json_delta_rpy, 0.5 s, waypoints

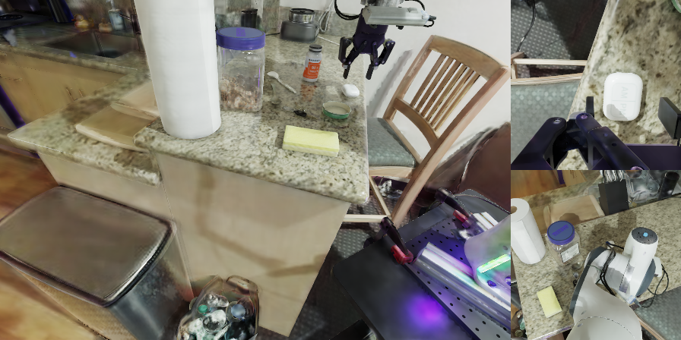R 517 8 60, -2 0 -100, 45 89 -1, 62. Camera 25 613 313, 65 -38 -66, -46 -88 5

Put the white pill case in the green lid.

{"arm": {"position": {"x": 6.4, "y": -0.3, "z": -46.1}, "rotation": {"roll": 0.2, "pitch": -0.9, "yaw": -2.5}, "grip": 0.71}}
